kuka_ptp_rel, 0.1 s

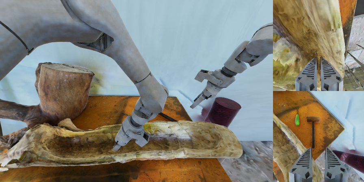R joints 83 -69 -156 -110 69 -53 31, 380 -343 206, 30 17 -94, 74 -66 12, 60. L joints -51 -13 135 -110 -91 62 -22, 195 135 47, 5 48 -88, -96 28 10, 12. Base. Camera -117 24 581, 87 -1 -50, -1 -100 1

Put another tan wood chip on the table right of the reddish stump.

R: GRIP(60.4)
L: PTP_REL {A1 0.43, A2 0.45, A3 -0.26, A4 0.00, A5 0.30, A6 0.50, A7 0.05}
L: GRIP(11.8)
